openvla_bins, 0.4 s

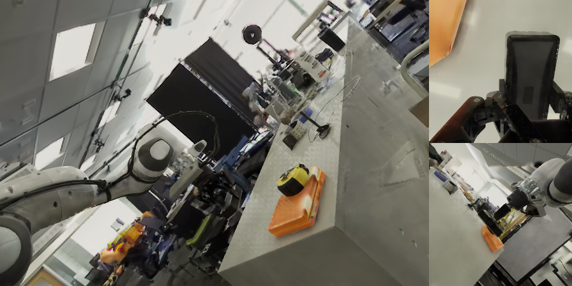R 53 181 834, 76 64 10, -62 67 41, 49. Camera 345, -75 -65 -7

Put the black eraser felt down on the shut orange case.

144 117 100 85 90 122 25
